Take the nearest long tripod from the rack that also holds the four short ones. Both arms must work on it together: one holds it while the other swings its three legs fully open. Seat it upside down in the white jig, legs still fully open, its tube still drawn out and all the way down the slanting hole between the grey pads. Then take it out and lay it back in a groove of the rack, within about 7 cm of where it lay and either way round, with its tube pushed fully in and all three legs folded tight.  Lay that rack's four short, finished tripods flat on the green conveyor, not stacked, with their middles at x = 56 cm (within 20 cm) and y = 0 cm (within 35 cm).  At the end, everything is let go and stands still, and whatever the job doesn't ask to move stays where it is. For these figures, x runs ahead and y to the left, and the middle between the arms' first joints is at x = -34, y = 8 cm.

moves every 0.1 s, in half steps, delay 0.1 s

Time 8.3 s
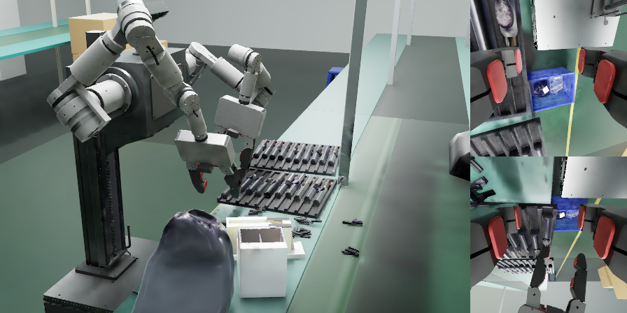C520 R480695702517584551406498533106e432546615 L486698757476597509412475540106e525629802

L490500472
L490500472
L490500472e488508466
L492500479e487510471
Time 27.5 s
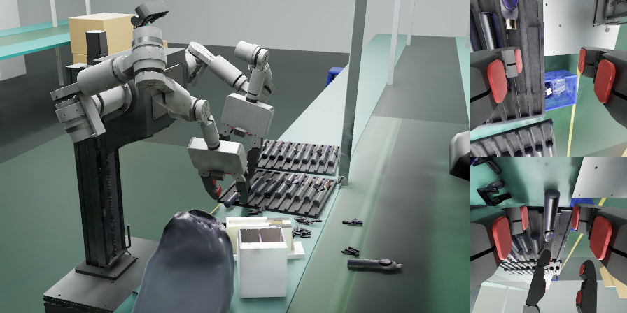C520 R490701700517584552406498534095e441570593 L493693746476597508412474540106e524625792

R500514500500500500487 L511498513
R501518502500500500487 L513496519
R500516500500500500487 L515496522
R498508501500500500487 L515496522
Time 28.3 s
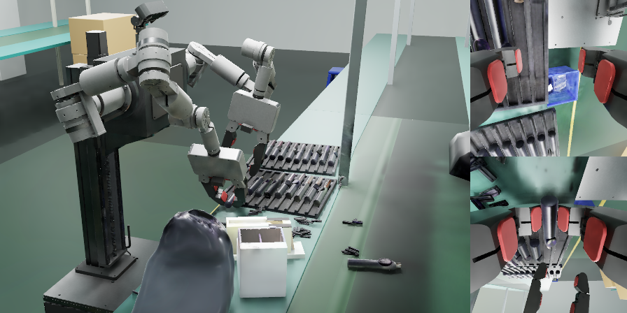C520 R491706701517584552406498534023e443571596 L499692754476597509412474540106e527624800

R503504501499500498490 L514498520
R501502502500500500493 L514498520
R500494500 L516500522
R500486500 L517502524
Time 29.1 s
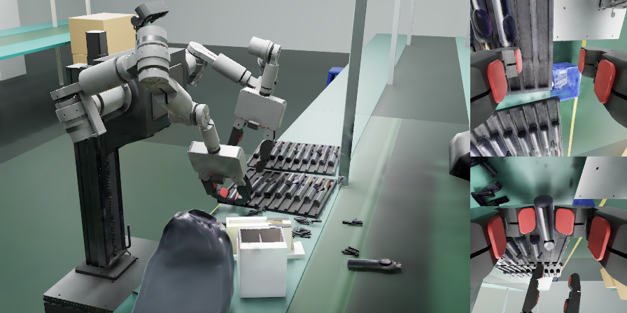C520 R491704701518584552406498534003e443570596 L506692763476597509412475540106e529621810

R500482500 L512502515
R502480499 L512502515
R500482500 L509502514
R500484500 L509502514
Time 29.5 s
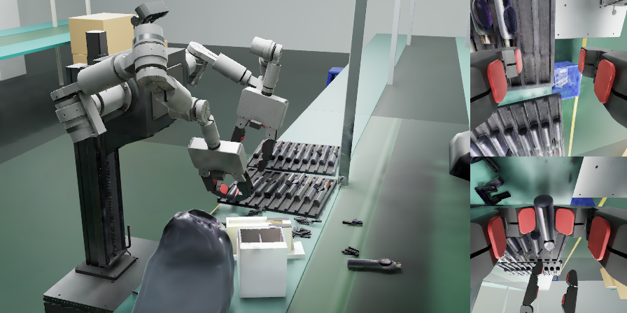C520 R491700701518584552406498534003e442569595 L508692766476597508412475540106e529621813

R500486500 L509502512
R500488500 L508502510e503488514
R500488500 L508502510e503488514
R499490498 L505500509
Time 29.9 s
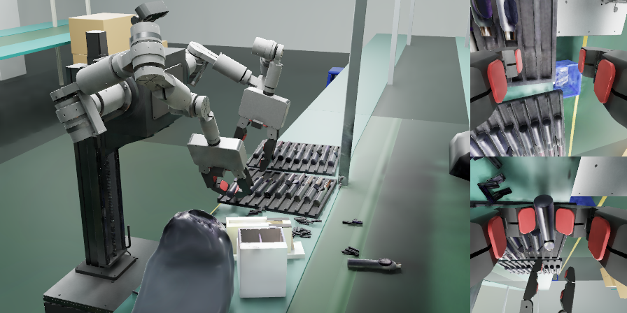C520 R491698701518584552406498534003e441568595 L509693768476597509412475540106e529621816

R501492497 L502500506
R502484499 L502490506
R500476500e490484502 L503480509
R500472500e490482502 L503476509
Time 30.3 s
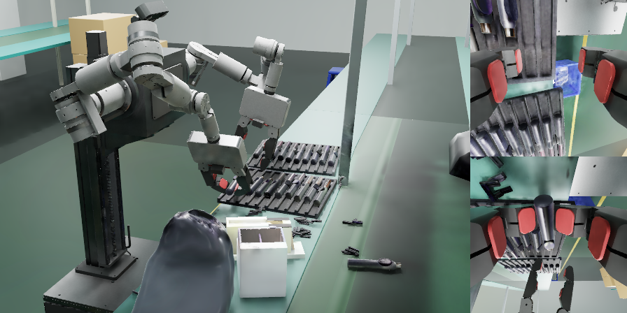C520 R490695701517584552406498534003e439567594 L510692769476597508412475540106e530620817

R500484500 L502486506
R500496500
hold
hold
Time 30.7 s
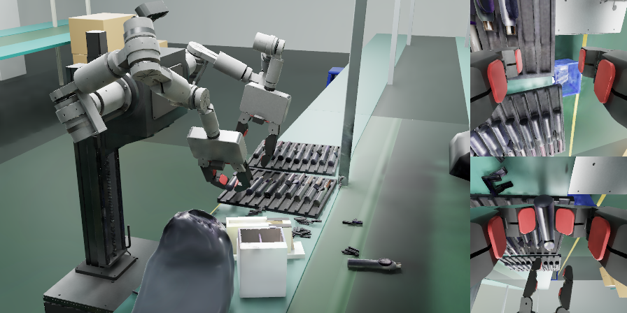C520 R490692701517584552406498534003e438565594 L511689770476597508412475540106e530618818

hold
R508500499e503502501
R532498501499506498500e508508505
R564496500499512496500e517514511
R595494497499518496500e524520519
R621494494500524496500e528526524
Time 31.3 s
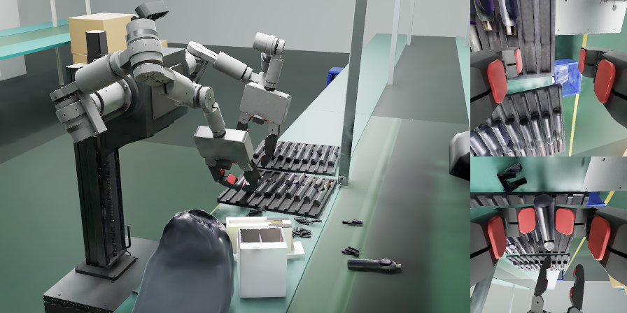C520 R498691701521584550408500538003e440566595 L511689770476597508412475540106e530618818

R641492489500528494500e532532529
R654490479500534494500e536538534
R664490471502540493500e537544537
R666492458502544493500e537548542
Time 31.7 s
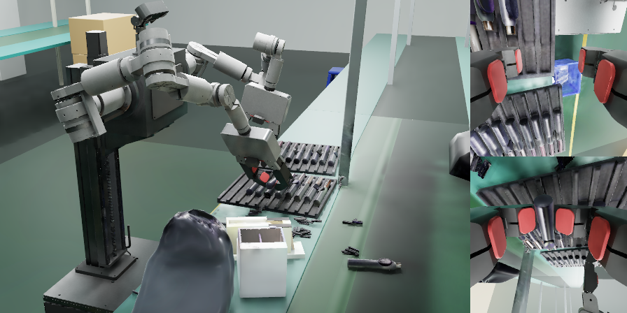C520 R532689697537582543420504560003e447574602 L511689770476597508412475540106e530618818

R661494445502548495500e534550545
R652498433505550496500e532552548
R640504418505554496500e529554549
R621510406506554498500e524554549
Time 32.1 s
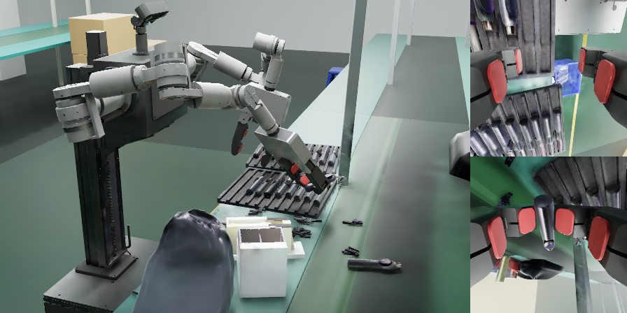C520 R562687687552580531443505582003e453582610 L511689770476597508412475540106e530618818

R598516400506554498500e520552548
R576522393504554500500e515548548
R555528395503550501500e511546547
R535530400503544501500e508540540
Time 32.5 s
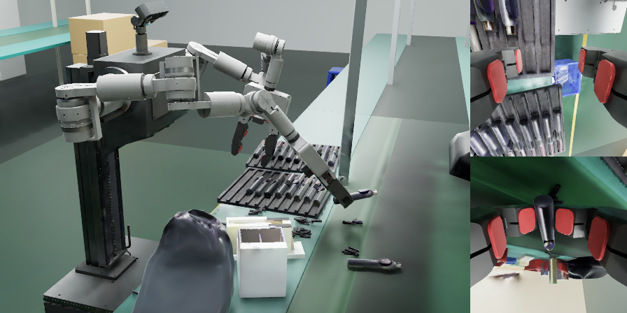C520 R584690666562578511481501598003e457593620 L511689770476597508412475540106e530618818

R519532412503538501500e505534532
R508526424503532501500e503526526
R501522446503524501500e501520521
R499514468500514500500e500512513
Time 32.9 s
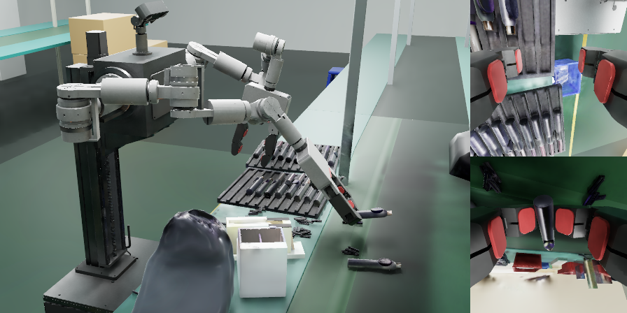C520 R590696645562579494511499599003e458600627 L511689770476597508412475540106e530618818

R498506490e500504506
hold
hold
hold
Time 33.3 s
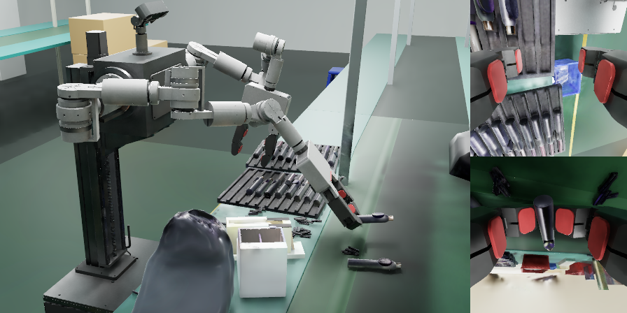C520 R590697642561578491516499599003e459602629 L511689770476597508412475540106e530618818

hold
R500506500 L499512498
R500512500 L499524496
R500516500 L499530496
R500516500 L499530496
R500514500 L499524498
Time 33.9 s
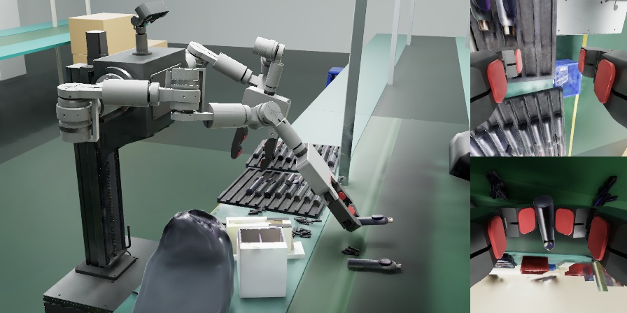C520 R589699643561579491515499599003e459603629 L510693770476597509412474540106e530620818

R500518500 L498520494
R500524500 L497520491
R500516500500500500520 L493514481
R500504500500500500520e499516503 L491504476
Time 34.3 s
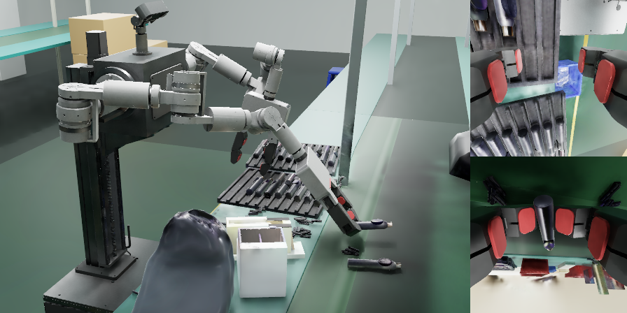C520 R589703643561579491516499599003e459605629 L510698769476597509412474539106e529623818

R500498500500500500506e498514501 L490500472
R500496496500500500514 L490500472
L491500476
R500498500500500500517 L491500476
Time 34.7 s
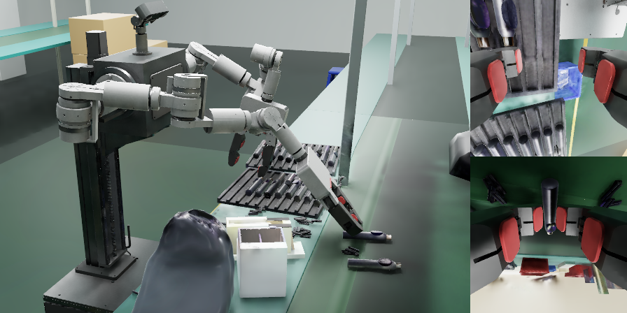C520 R590703643562578491515499599021e458607629 L507698764476597509412474540106e529624813

R500494500500500500526 L491500476
R500494500 L490500472e493510464
R500494500500500500508 L492500471e491512463
R500494500 L491500476
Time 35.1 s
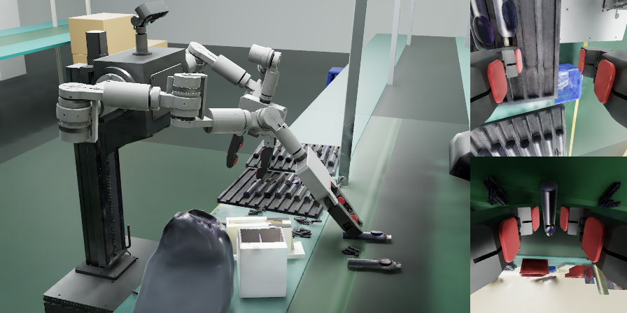C520 R589703643561579491515499599039e458607629 L506698758476597509412474540106e528624807

R501492497500500500523 L491500476
R499490498500500500513e499508496 L490500474
R497488499e500508494 L490500472
R500486496500500500509 L490500472
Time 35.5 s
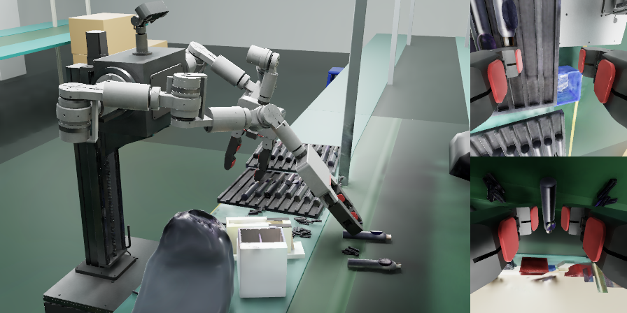C520 R590701644561578491515499599056e458607629 L503698753476597509412474540106e527625802

R497492497 L491500476
R497488499500500500524 L492500477e489508470
R495486498500500500515 L491500476e488510466
R496484500 L490500472
